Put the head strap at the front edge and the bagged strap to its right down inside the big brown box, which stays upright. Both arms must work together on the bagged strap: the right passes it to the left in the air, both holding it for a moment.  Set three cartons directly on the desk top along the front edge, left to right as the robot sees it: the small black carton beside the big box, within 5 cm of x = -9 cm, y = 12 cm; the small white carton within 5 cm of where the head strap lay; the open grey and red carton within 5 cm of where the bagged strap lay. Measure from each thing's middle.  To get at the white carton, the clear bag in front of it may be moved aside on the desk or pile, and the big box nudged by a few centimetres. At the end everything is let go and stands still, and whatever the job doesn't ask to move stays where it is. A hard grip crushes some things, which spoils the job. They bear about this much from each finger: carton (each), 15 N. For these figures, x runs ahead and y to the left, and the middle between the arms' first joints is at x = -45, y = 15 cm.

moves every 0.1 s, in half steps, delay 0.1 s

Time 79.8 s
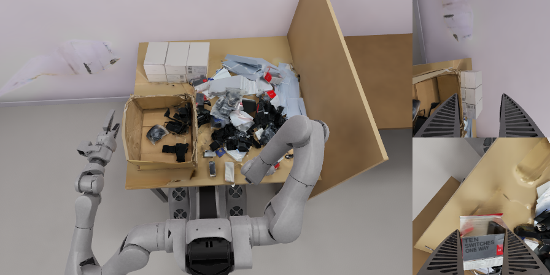C566 R575813349535587535431499572084e582673327 L392745384503532595504405532079e381744220

R496506498500498498529
R494490496500500498518
R492478494e482472491
R489456487e481446475
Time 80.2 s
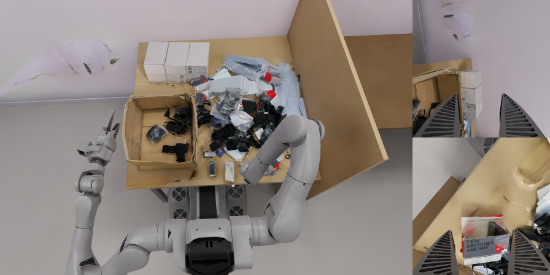C566 R575812348537586535431500573111e579672327 L392745384503532595504405532079e381744220

R478440489
R481422485
R485412483
R488416489
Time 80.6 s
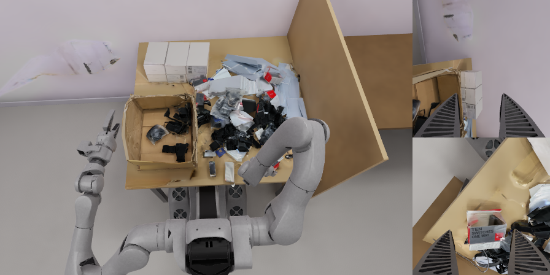C566 R572799344537586534431501572111e577659319 L392745384503532595504405532079e381744220

R490424496e506416406
R492444502e503436424
R496460504
R496480504
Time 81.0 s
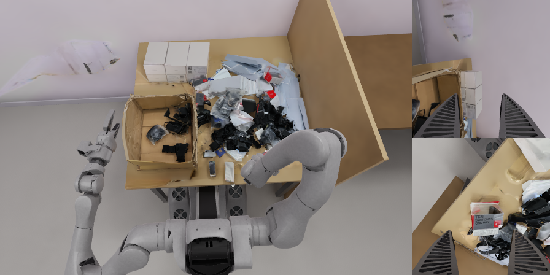C566 R571788342536586535431500573111e578647307 L392745384503532595504405532079e381744220

R496492502
hold
hold
hold
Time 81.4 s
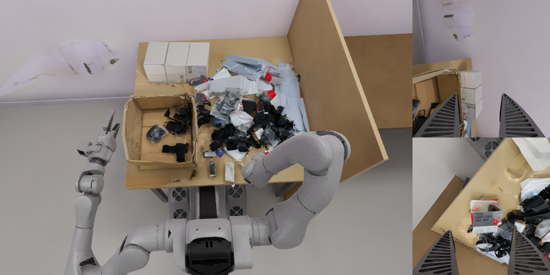C566 R571787342536586535431499572111e578646304 L392745384503532595504405532079e381744220

hold
hold
hold
hold
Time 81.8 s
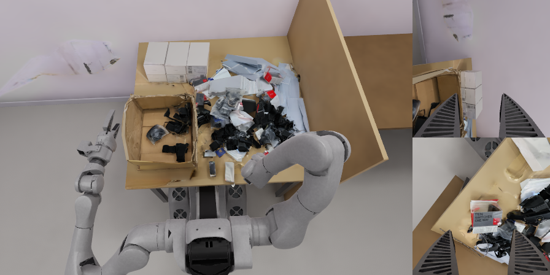C566 R571787342536586535431499572111e578646304 L392745384503532595504405532079e381744220

hold
hold
hold
hold
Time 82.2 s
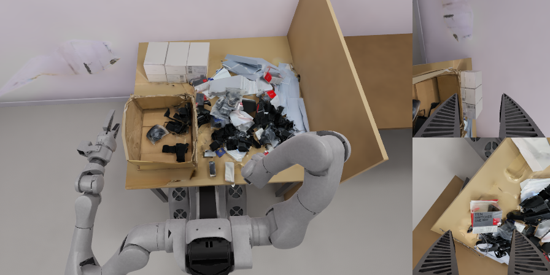C566 R571787342536586535431499572111e578646304 L392745384503532595504405532079e381744220

hold
hold
hold
hold
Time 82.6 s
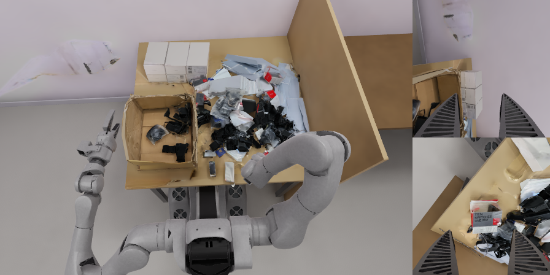C566 R571787342536586535431499572111e578646304 L392745384503532595504405532079e381744220

done
